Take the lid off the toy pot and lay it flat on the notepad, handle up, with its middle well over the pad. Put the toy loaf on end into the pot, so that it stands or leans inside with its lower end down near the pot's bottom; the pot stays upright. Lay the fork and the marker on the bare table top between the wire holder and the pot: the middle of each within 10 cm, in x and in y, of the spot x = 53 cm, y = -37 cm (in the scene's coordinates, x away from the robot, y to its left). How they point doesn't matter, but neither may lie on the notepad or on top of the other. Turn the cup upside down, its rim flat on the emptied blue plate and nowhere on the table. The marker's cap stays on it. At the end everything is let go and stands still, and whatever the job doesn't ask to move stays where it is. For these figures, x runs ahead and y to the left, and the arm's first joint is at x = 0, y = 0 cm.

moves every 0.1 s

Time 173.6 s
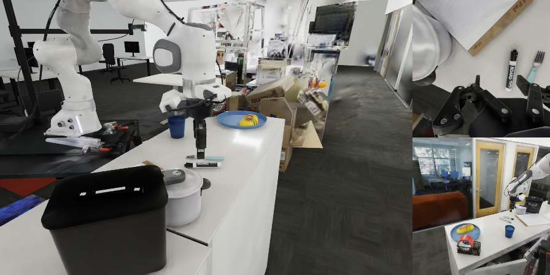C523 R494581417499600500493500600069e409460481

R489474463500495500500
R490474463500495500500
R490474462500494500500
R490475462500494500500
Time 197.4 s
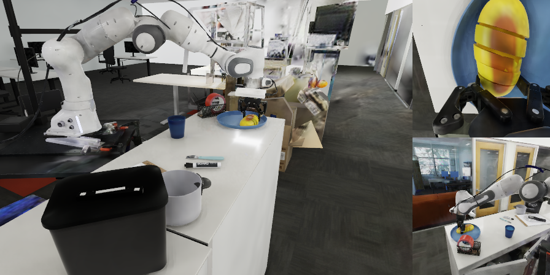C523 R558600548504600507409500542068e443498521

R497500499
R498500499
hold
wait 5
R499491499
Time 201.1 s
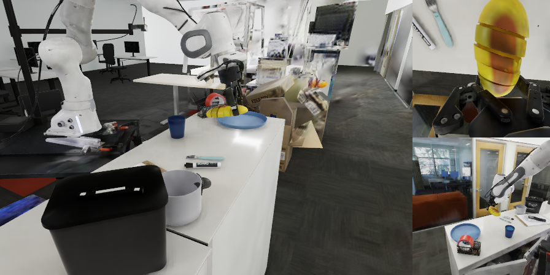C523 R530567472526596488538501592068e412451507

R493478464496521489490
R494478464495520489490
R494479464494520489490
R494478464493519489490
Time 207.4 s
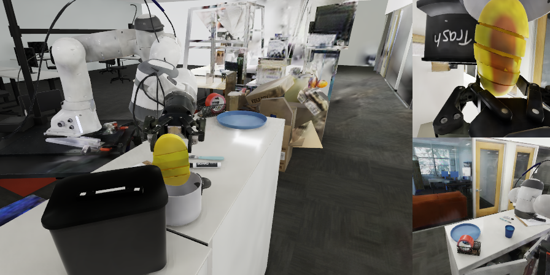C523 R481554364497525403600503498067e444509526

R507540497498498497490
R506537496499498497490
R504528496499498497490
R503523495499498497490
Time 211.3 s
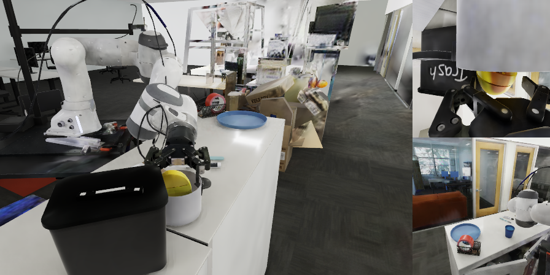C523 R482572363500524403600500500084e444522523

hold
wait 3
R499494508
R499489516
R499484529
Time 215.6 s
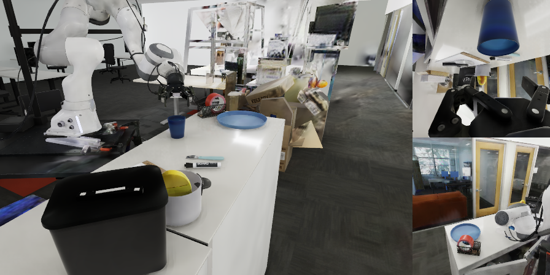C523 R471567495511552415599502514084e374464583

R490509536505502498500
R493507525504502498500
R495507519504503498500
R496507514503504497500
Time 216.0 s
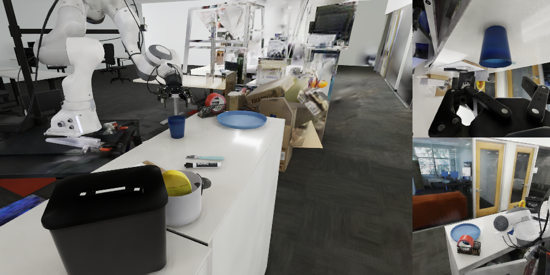C523 R469571505512555417599504517084e370463582

R497507512503504497500
R497506510503504496500
R498503505502505496500
R498502503502505496500
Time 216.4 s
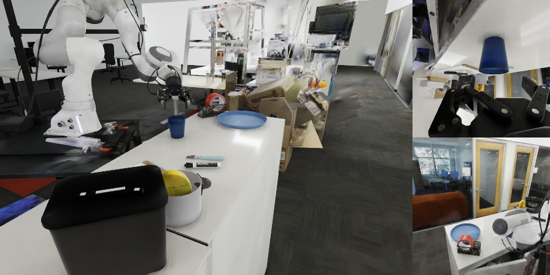C523 R468574509512556418598504518084e370463583

R499501502502505496500
R499502502502505496500
R498502501502505496500
R498503501502505496500
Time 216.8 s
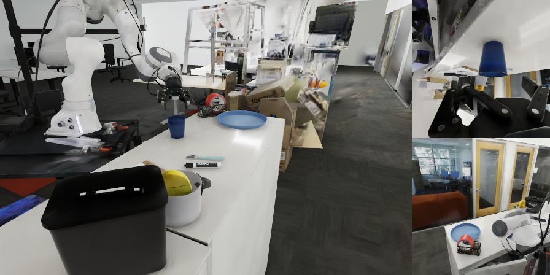C523 R468576512513557419598504518084e370464583

R499502499502506496500
R499500497502506496500
R500498495502506496500
R500497494502506496500
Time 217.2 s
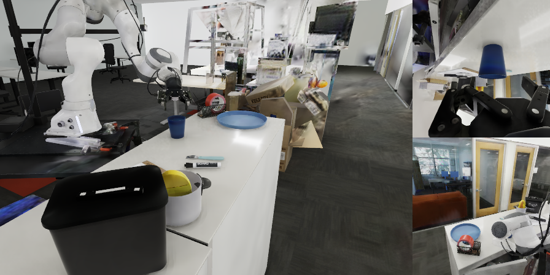C523 R468577513513557419598504518084e370464583

R500497493501506496500
R500497493501506496500
R500497494501504496500
R501497495500503497500
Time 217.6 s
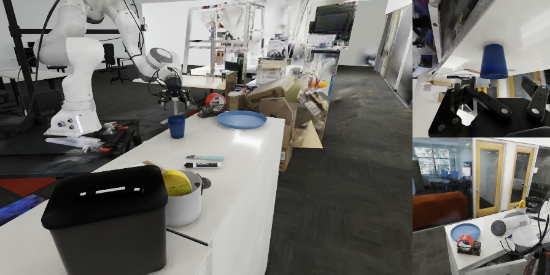C523 R468577512511558419599501514084e370464583

R501497497
R501497498
R501498498
R501498499
R501498499
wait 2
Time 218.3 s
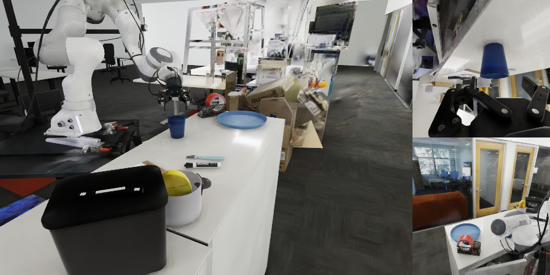C523 R468577511510558419599500513084e370464583

hold
hold
hold
hold
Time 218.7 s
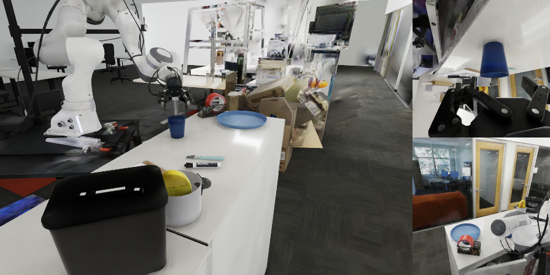C523 R468576511511557419599500513084e370464583

hold
hold
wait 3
R501507494
R502513489
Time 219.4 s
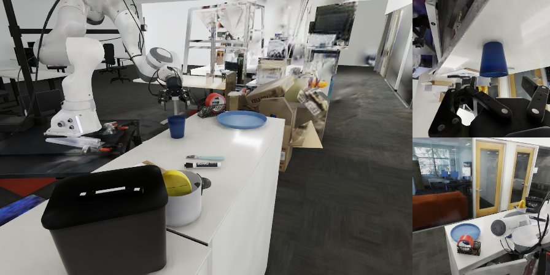C523 R468576511511557419599500513084e370465584

R503519483
R505526479
R506528477
R506529477
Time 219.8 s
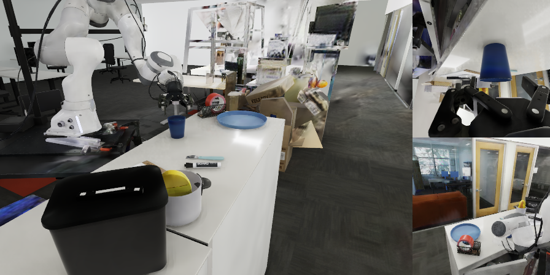C523 R469581506510557418599501513084e375468585

R505527478
R504526480
R503521486
R503519487
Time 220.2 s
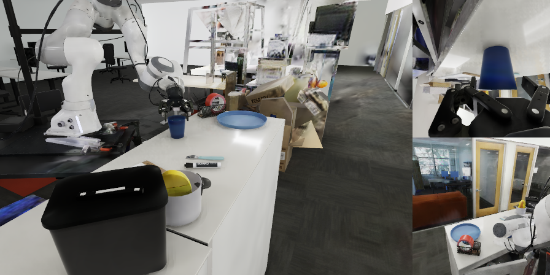C523 R470586500510556418599501513084e380472587

R502518489
R502516491
R502515491
R502515491
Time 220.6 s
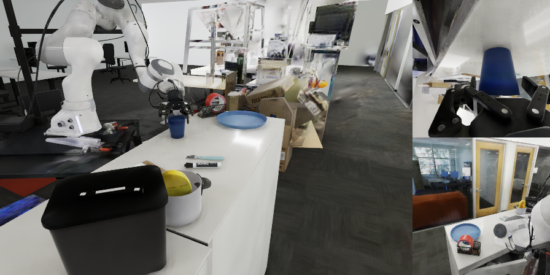C523 R470588498510556418599501513084e383474588

R502515491
R501514492
R501514493
R501513494
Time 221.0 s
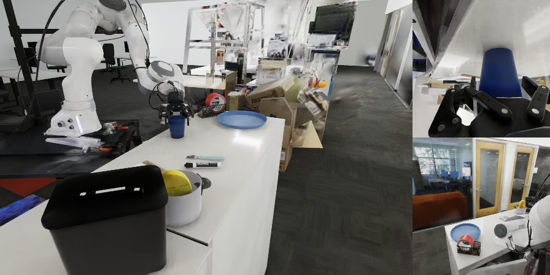C523 R470589496510556418599501513084e384475588

R500512497
R500510499
R500509500
R500509500
R500509500
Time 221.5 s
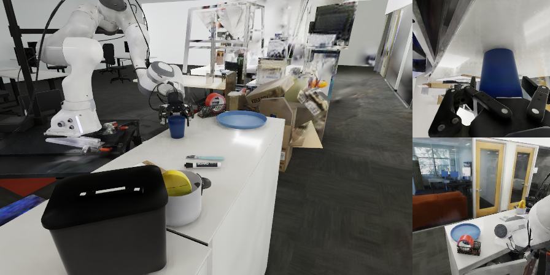C523 R470590495510556418599501513084e385476588

R500509500
R499508499502499500460
R499506498502500500460
R499503498501500500460
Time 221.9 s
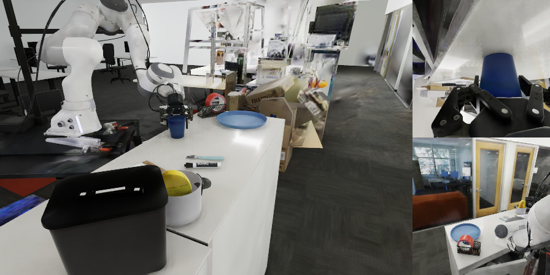C523 R470592495511557419599500513071e386476588

R499501499500500500460
R499500501500500500460
R499500501500499500460
R500500501500499500460
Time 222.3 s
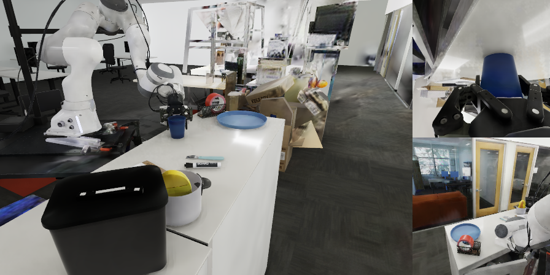C523 R470592495511557419599500513069e386476587

R500500501
R500500501
R500500501
R500500501
R500500501
R500500501
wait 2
R500492501505499501490
R500484501509499502490
R500479502517500503490
R499475504524500506490
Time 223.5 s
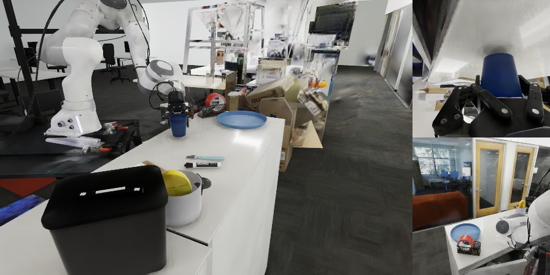C523 R472588494512561422599497514069e387472584

R499483507529500507490
R499492510533500508490
R500501511534500509490
R502503511535500508490
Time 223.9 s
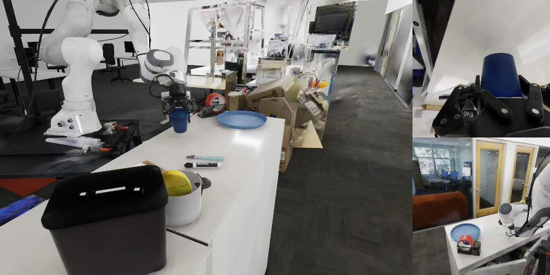C523 R473585494508579439599498511069e391456567

R505502511534499507490
R509500513534499506490
R512499516534498505490
R513496516534499505490
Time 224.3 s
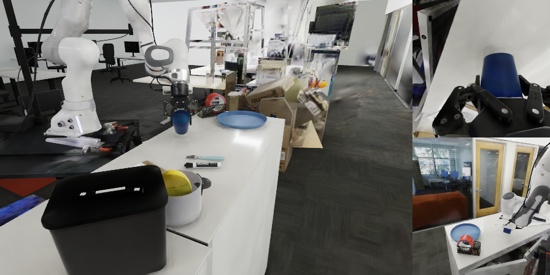C523 R475588494504593464600499509069e396445544

R513494515533498504490
R511492513532498505490
R510492513531497505490
R509493513530497505490
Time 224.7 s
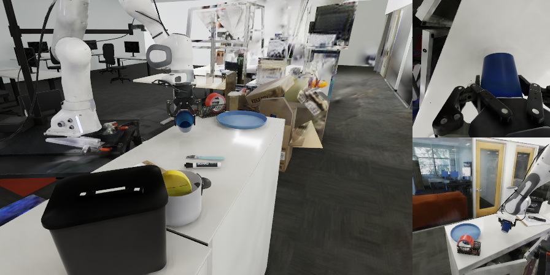C523 R479588495502600494600499507069e398442529

R509495514530497505490
R509496514530497505490
R510497513530496504490
R511500511529496504490
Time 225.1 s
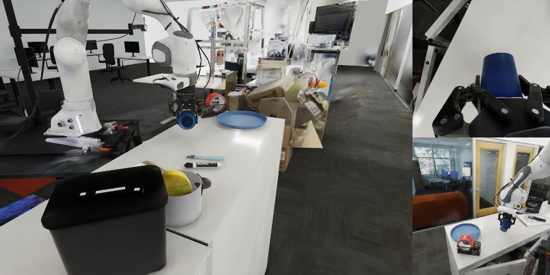C523 R481585497500598522600499505069e402443523

R513506510527496504490
R514511509526496504490
R513519509519496503490
R510523509513496502490
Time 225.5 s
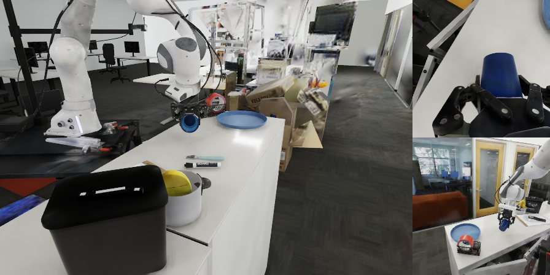C523 R484587497499590543600499505069e409448519

R507523510508496502490
R505520512506496502490
R504515512505496501490
R503512510505496501490
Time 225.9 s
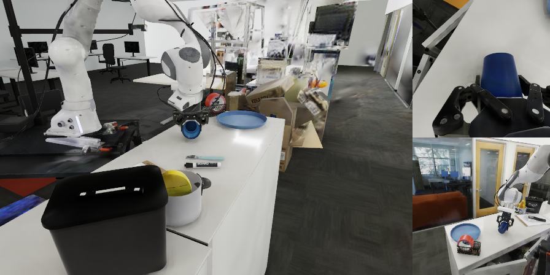C523 R485593497497590545600500506069e415452519

R501508509504497500490
R501507509504497500490e507506496
R500507509504497500490
R500504508504497500490
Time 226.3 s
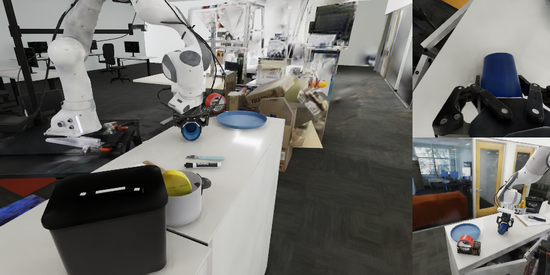C523 R485595498497589546600501506069e416453519

R498502506503497500490
R499501506503497500490
R499501507503497500490
R499501508503497500490
R499501508503497500490
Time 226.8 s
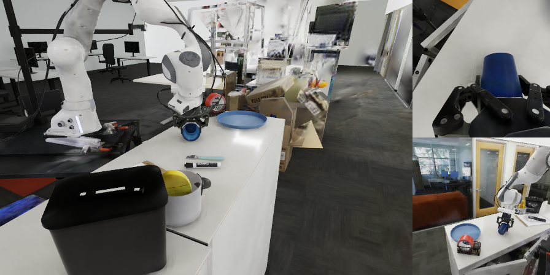C523 R484595498497589546600500506069e416453518

R499501508503497500516
R499501507503497500516
R499501507502498500516
R500500505502498500510
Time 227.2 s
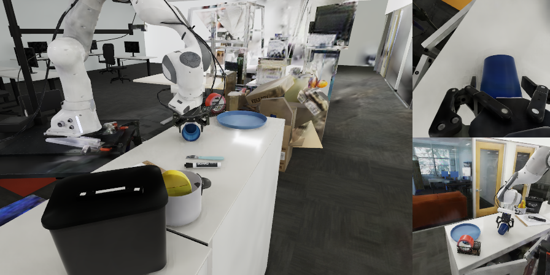C523 R484595499496588547600500508084e416453518

R500500503
hold
hold
hold
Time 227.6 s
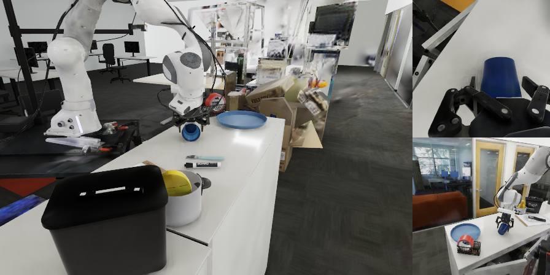C523 R484595500496588548600500509084e417454518

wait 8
R500500499495501500500
R500501499491500499500
R500501499484500499500
R499502499479501499500
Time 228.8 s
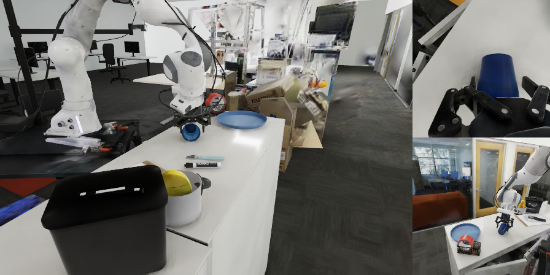C523 R486596498497591542600499509084e416454520

R496500501476501499500
R494497502475501498500
R493494502475501498500
R493493501476501497500
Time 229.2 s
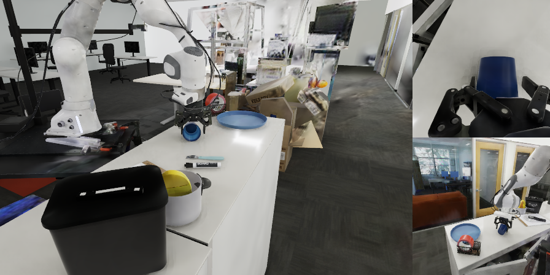C523 R486598498497598519600501510084e414452528

R493492500476501496500
R494493500477501496500
R494493500477501496500
R495494501477501496500
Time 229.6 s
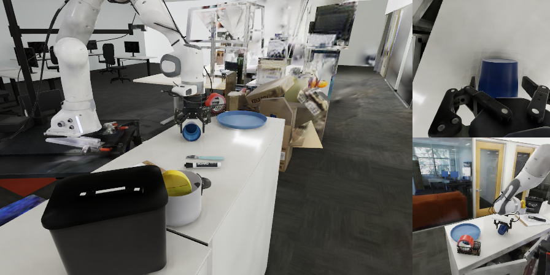C523 R486597497498600497600502509084e411452537

R497496500476501495500
R498498499476500495500
R499500498475500495500
R501501496475499495500
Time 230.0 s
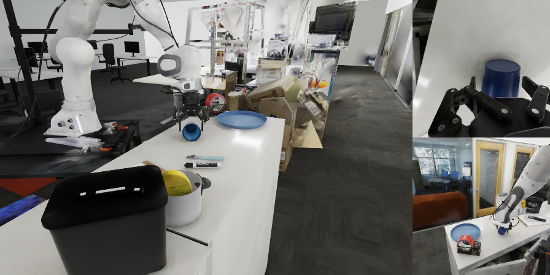C523 R484597497499597476600502508084e408454549

R502500495474499495500
R503500494474499495500
R504499494473499495500
R505498493473498495500
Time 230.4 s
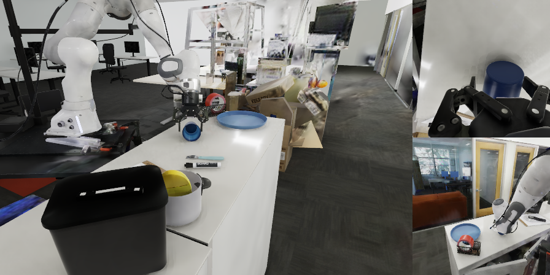C523 R484598497501590456600503507084e405463566

R506498493473498495500e482550559
R506497493474498495500
R507497494477498495500
R507497494480499496500
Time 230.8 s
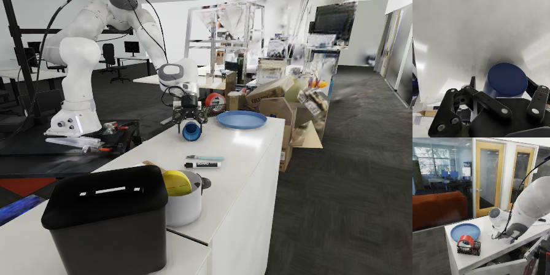C523 R484598495503578437600502508084e401476580

R507496496485499497500
R507495497488499498500
R506494500492499498500
R504493502496499498500
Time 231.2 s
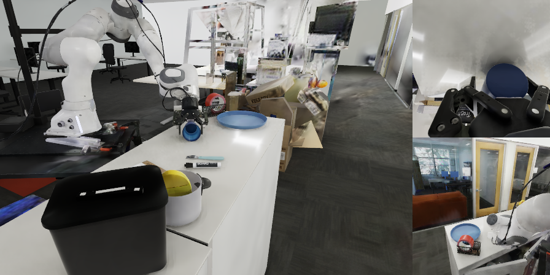C523 R485598494504570429600502508084e399485586

R503494504
R502495505
R501496505
R501496506
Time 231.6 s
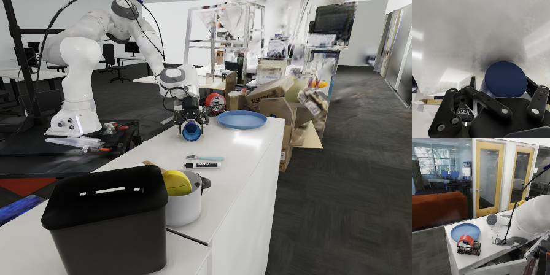C523 R485597493505569428600501508084e398485587

R500497506
R500498506
R499499505500500500460
R498499503501500500460
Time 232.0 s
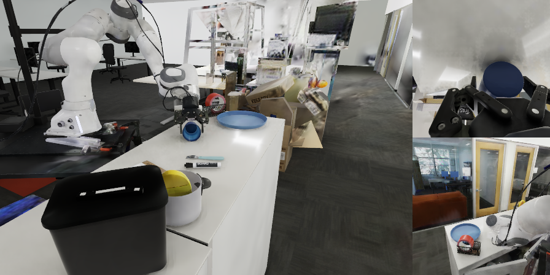C523 R486597494506568427600500509078e398485587

R498500501501500500460
R498500501501500500460
R498500501501500500460
R498500501501500500460
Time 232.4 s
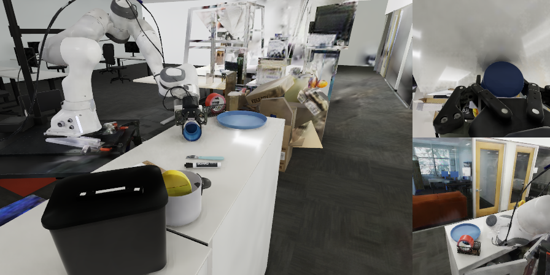C523 R486597494506568427600500509066e397485587

R498500501501500500460
hold
hold
hold
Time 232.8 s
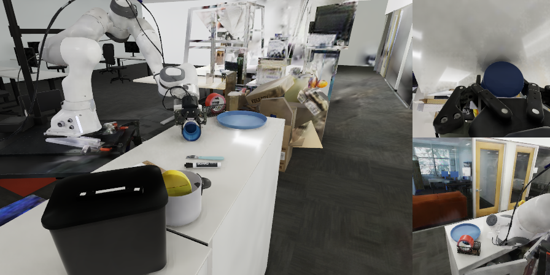C523 R485597495506569428600500508066e397484587

hold
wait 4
R501492500502500500490
R501483500505500501490
R503471503511500501490
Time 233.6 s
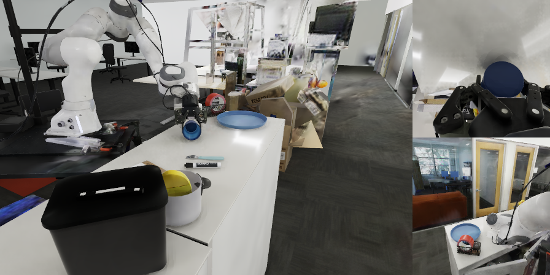C523 R486594494506569428600499508066e397482586

R504463506516500503490
R509463515523501504490
R513467523528502505490
R519476531531502505490
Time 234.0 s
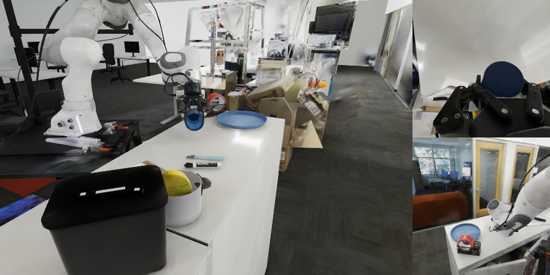C523 R489584497505580440600498506066e396468577

R526482535533502505490
R533487538533503504490
R537491540534503503490
R540495543533503502490
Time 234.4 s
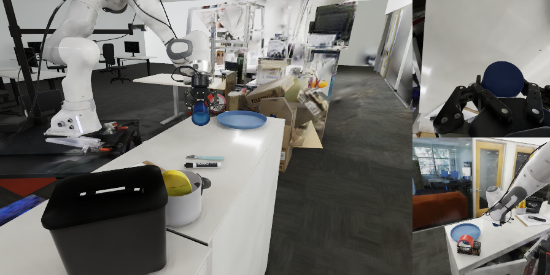C523 R496580505501594466600499502066e401455560

R541497543532503502490
R541498544531502502490
R540499543530502502490
R540501543529502501490
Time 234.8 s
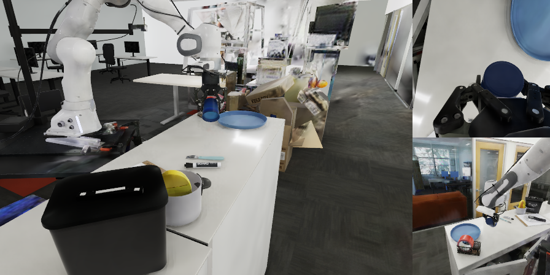C523 R507578515501600494600499497066e407452547

R539502542529502501490
R539504543529502501490
R539506542528502501490
R540509540528502500490
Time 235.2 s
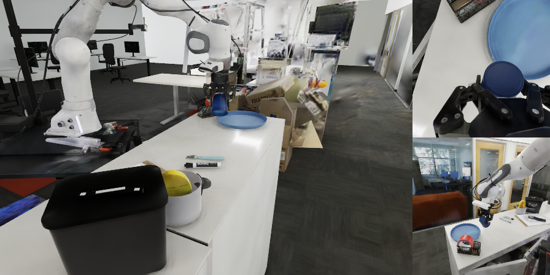C523 R517575526504597522600498492066e413454540

R540513540527501500490
R540517540527501500490
R541519540528501500490
R541520540528502500490
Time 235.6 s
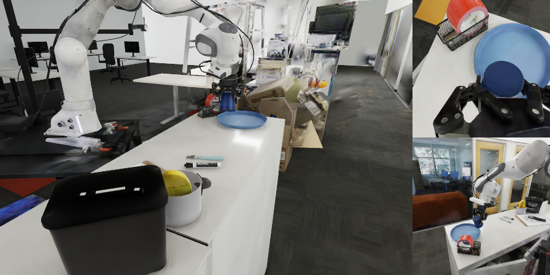C523 R527573536507588547599498488066e420459535

R542522539528502499490
R540526537526501499490
R538530536525501499490
R528529528518500499490
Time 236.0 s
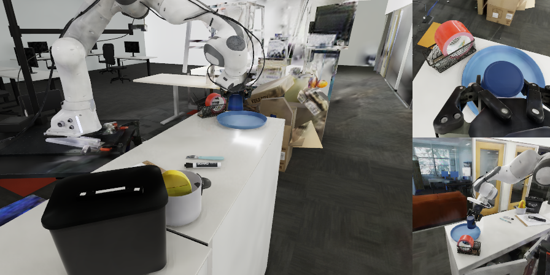C523 R538574545511575566599499484066e428467531

R523535523515500500490
R518537520512500500490e526539488
R514534518511499500490e522535489
R510535514509499500490
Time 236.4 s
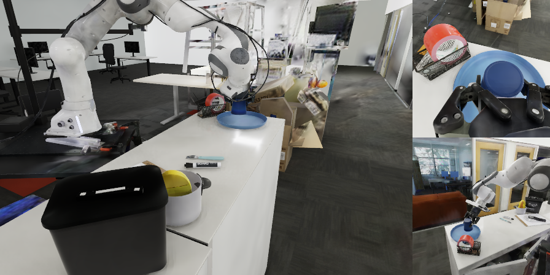C523 R542579548512569571599499484066e433473528

R508534510507500500490
R505531509506500500490
R504530510505500501490
R503530509505499501490
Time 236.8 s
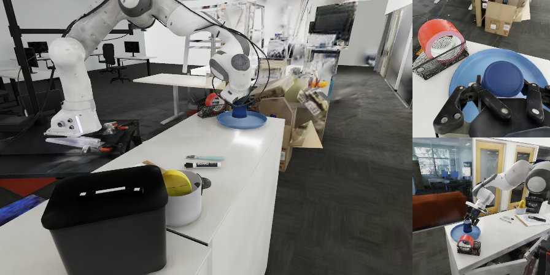C523 R543583549513568573599499484066e434476527

R503529509505500501490
R503529508505500501490
R502529508505500500490
R501526507504500500490
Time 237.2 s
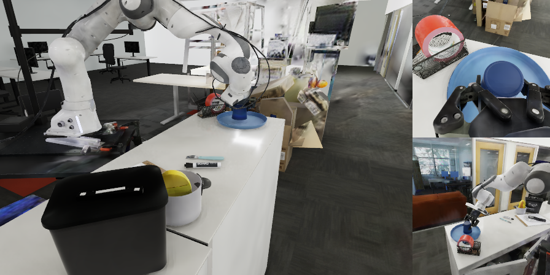C523 R543585549512567573599499484066e435478527

R501522507504500500490
R501520507504500501490
R502519507504500501490
R501520507504500501490
R501520507504500501490
R500521507504500501519
